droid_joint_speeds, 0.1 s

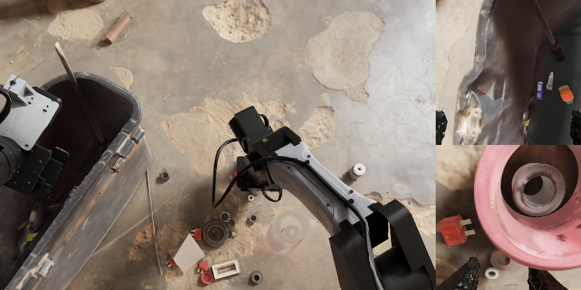R joints 17 104 65 -48 0 29, 305 -135 35, 3 1 -100, -21 -98 -2, 39. L joints -3 94 116 -81 -6 38, 366 234 337, 52 8 -85, -52 -76 -39, 93. Camera 130 -11 877, 31 -6 -95, -20 -98 0

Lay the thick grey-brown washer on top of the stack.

[0.01, 0.03, -0.03, 0.07, 0.00, 0.01, 0.57, 0.00, 0.00, 0.00, 0.00, 0.00, 0.00, 0.00]
